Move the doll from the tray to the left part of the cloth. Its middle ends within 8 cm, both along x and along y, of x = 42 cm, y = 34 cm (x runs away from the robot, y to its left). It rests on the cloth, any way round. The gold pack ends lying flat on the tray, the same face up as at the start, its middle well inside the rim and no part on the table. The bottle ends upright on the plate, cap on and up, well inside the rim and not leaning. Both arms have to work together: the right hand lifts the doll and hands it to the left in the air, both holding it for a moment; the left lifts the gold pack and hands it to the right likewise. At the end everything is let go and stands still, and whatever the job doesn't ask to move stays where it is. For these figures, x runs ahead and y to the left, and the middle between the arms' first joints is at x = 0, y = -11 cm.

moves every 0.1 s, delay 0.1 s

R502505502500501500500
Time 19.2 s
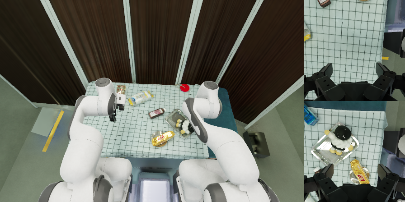C556 R574730371498600498498498400085e573645254 L448728376501600503499503400085e448645255

R504511503500502500500
R508523507500505501500
R510531509501507501500
R511534511501507501500
R511533510501507501500
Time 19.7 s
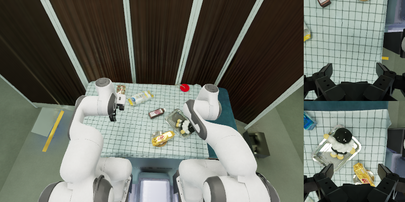C556 R577739373497600499490499401085e573642259 L448728376501600503499503400085e448645255

R511532511501507502500
R511532511501507502500
R511533510500507501500
R510532511500507501500
R511533511501507501500
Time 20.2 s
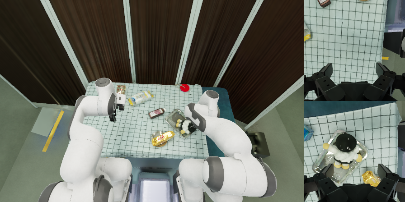C556 R583756378495600500477499403085e573638273 L448728376501600503499503400085e448645255

R511531510501506501500
R507519506501504501500
R505515506501503501500
R505514506501503501500
R506519505500503501500
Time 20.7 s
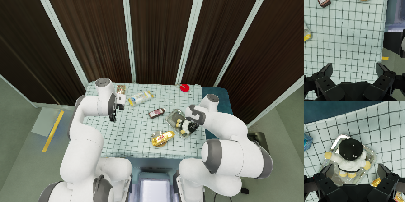C556 R587768382493600503468500405085e575637286 L448728376501600503499503400085e448645255

R505516505500503501500
R503510505
R502508504500502500500
R502509503
R502508503500502500500
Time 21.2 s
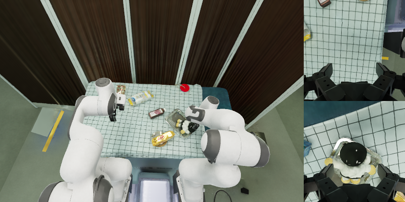C556 R589774383493600503464500407085e576637294 L448728376501600503499503400085e448645255

R502507503
R502507503500501501500
R502506502
R501503502
hold
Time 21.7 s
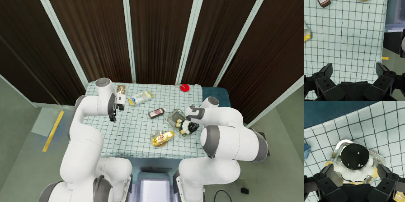C556 R590777384492600503462499407085e576637299 L448728376501600503499503400085e448645255

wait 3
R500505500500502500500
R500509500
R499519500501504500500
R499525501501505500500
R498530501
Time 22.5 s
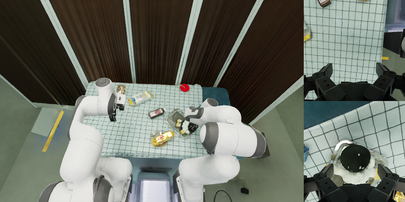C556 R590782384492600504458500409085e577638304 L448728376501600503499503400085e448645255

R498529502
R498523503
R498519503
R499513502
R499511501
